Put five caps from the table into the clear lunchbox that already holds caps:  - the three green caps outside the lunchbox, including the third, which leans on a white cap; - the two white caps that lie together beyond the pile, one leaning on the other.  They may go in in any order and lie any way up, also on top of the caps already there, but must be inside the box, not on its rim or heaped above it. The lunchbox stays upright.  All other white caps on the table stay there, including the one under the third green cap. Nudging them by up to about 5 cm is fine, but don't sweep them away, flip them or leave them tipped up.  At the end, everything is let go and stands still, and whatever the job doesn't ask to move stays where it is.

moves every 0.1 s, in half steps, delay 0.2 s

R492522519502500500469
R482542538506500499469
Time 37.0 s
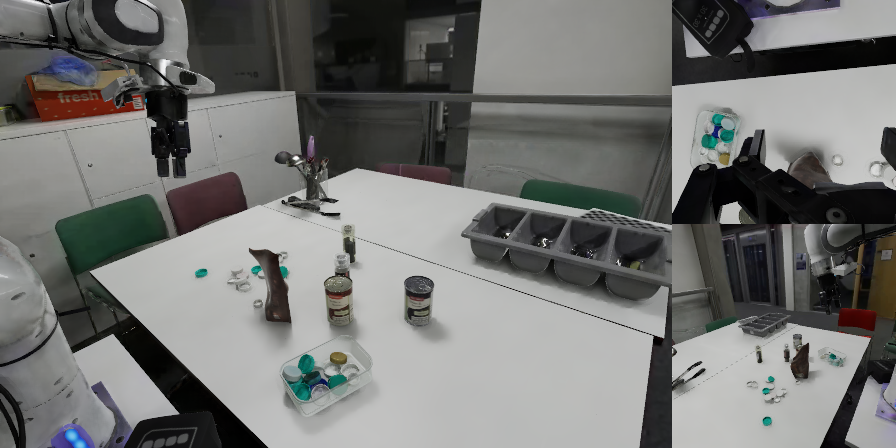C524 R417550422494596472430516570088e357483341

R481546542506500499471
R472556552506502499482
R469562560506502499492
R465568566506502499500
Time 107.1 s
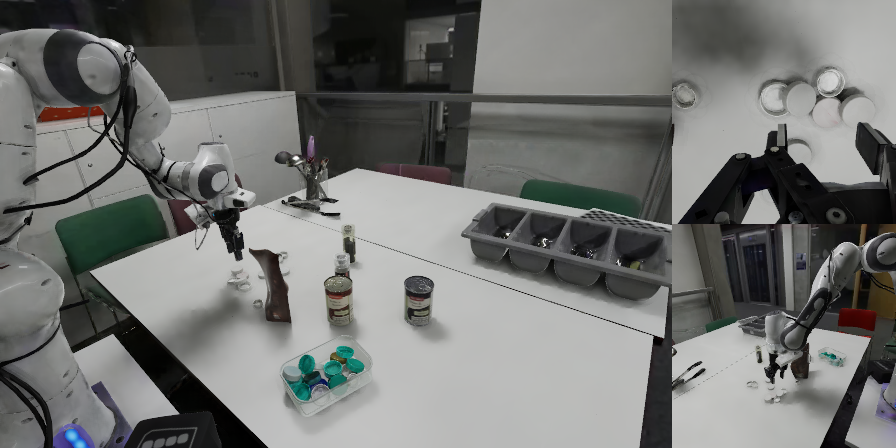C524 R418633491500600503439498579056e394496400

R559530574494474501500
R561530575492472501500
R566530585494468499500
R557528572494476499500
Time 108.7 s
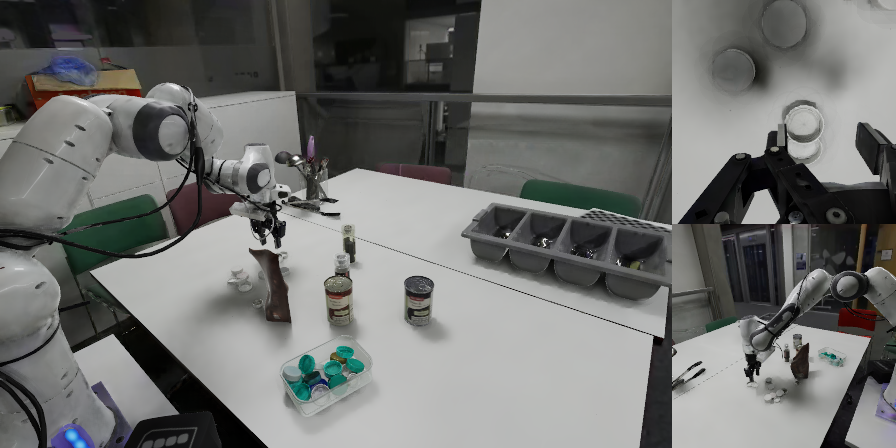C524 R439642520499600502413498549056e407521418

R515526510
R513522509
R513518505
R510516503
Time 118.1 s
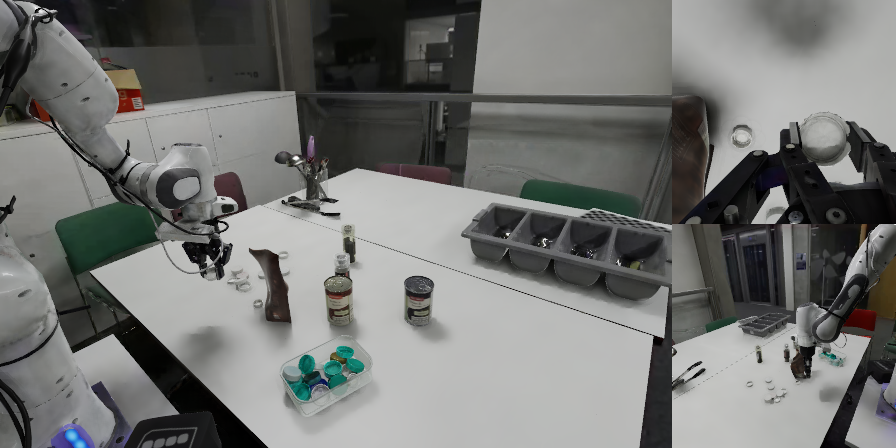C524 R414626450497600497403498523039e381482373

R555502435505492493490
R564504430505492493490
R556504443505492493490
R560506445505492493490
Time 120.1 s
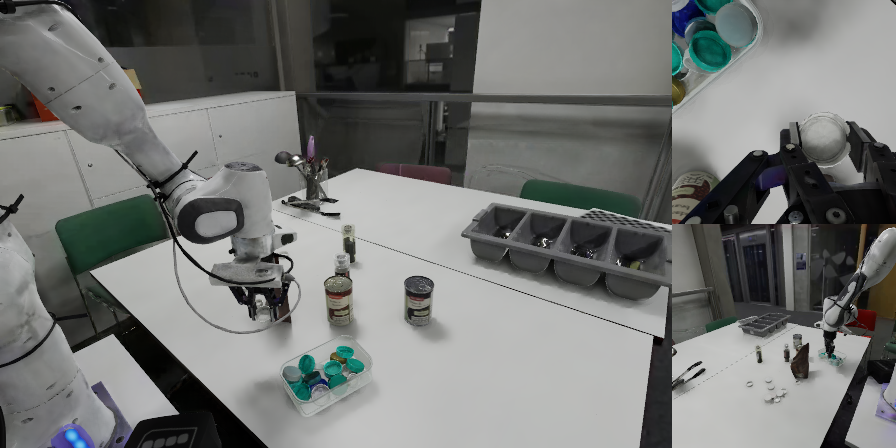C524 R456628409497600501400497508039e388481364

R591528467497488494490
R603530464497488494490
R587528470497490494490
R589530472497490494490
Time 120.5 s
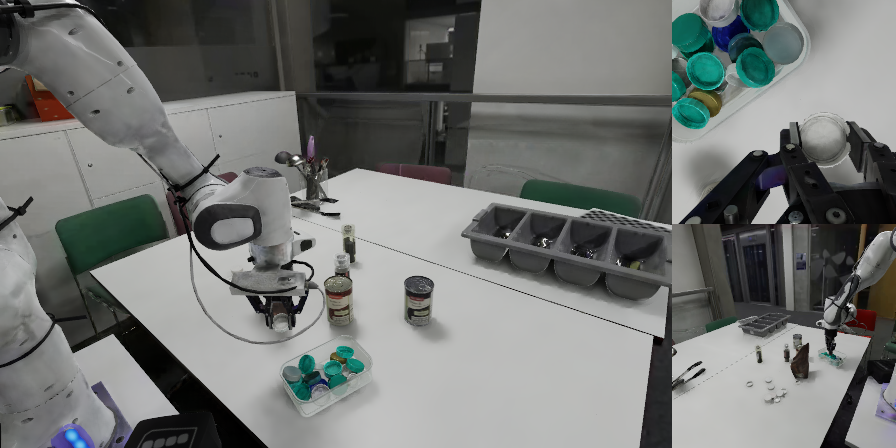C524 R467630404497600500400497505039e394483366

R592532473500488496490
R601534470500488496490
R586532476500492496490
R586538476500492498490
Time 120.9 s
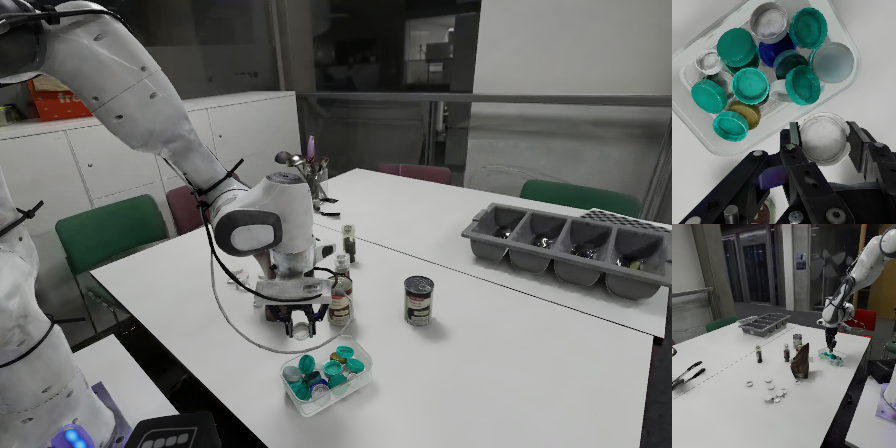C524 R478632399498600500400498501039e401485368

R584542478500490498490
R584544478500490498490
R563538485500492498490
R551542490500494500490
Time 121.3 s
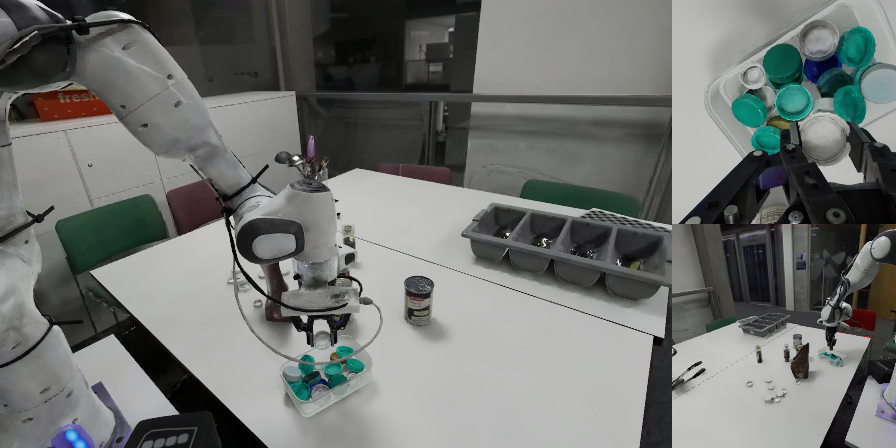C524 R489635394499600500400499498039e409489370

R542544495
R540546497500494498490
R536544498
R532538498
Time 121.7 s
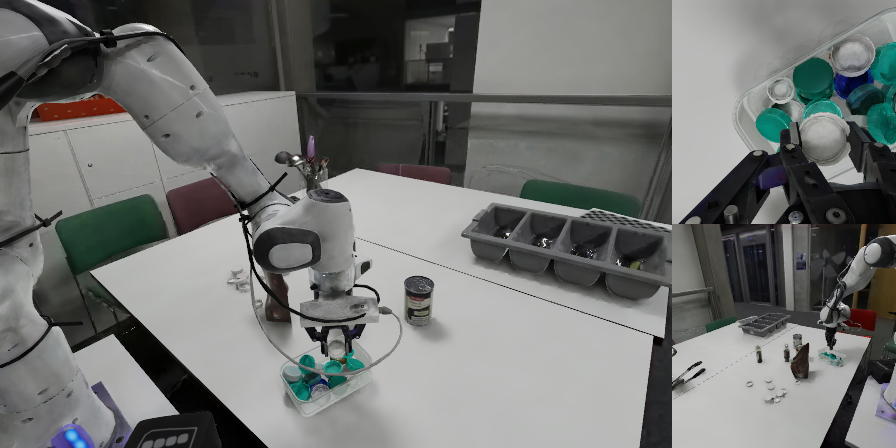C524 R495638392499600499400499496039e414492372

R526536501
R523534503
R519534506
R517536508
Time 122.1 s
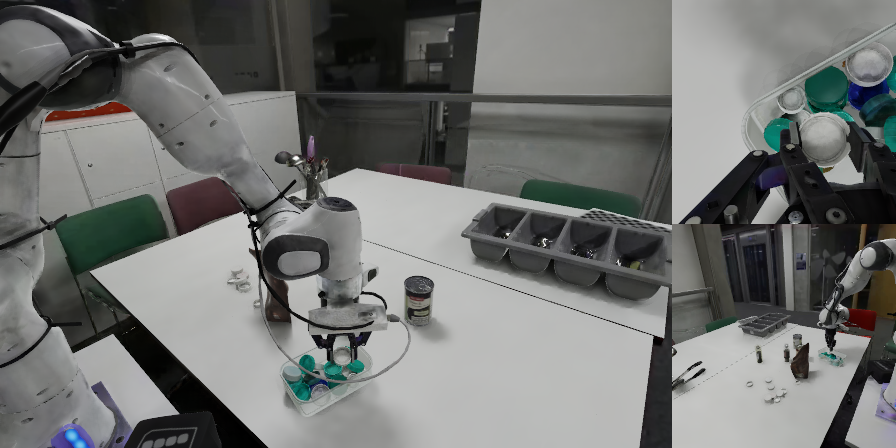C524 R498642391498600498400498494039e419495373

R515536508
R515532508504498496490
R515526508504498496490
R515522508504498496490
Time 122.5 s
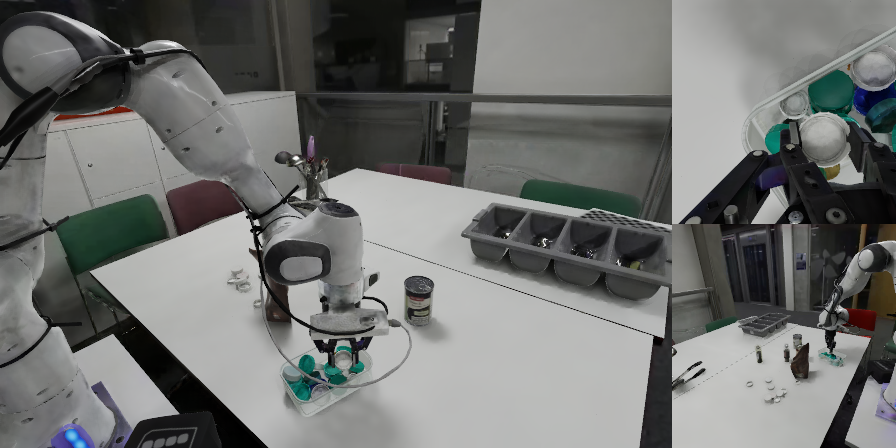C524 R498645390497600498400497494039e420496374

R515518508504498496490
R515516508504498496490
R513514507
R508512503
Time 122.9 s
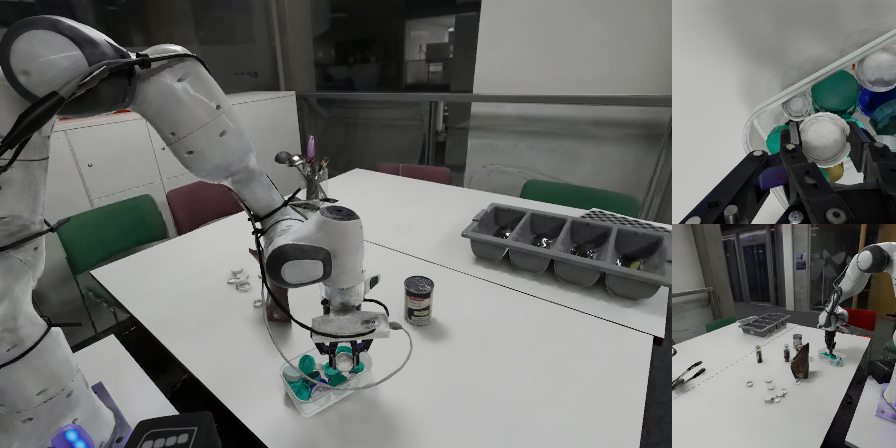C524 R499646391498600499400498494039e422497374

R504506502
hold
hold
R498496500
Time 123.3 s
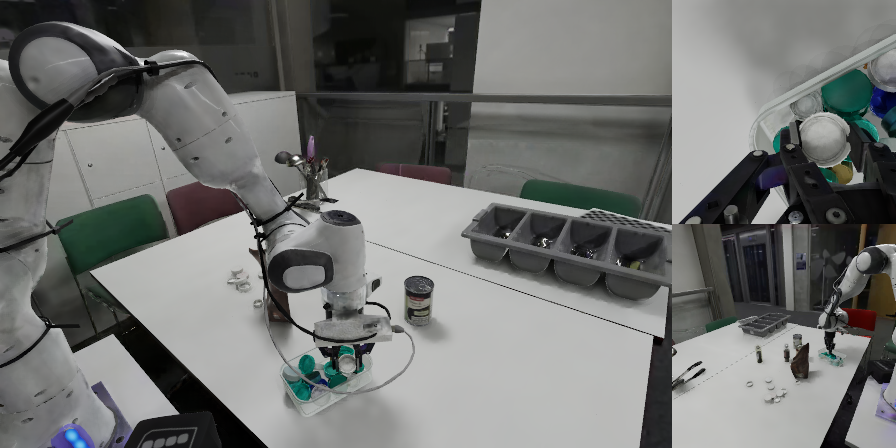C524 R500648391499600500400499493039e424498374

R498496500
R498496500
R498496500
R498496500
R498496500
R498496500
R498496500
R498496500500500500514
R498496500500500500510
R498498500500500500510
R496498498
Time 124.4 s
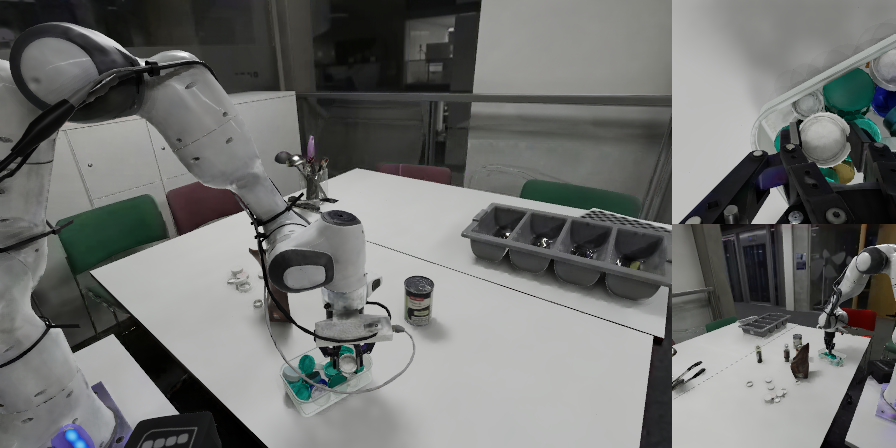C524 R500648392499600500400499493042e424498374

R496498498
R496500498
R496500498
R496500498
R496500498
R496500498
R496500498
R494466501
R492432503
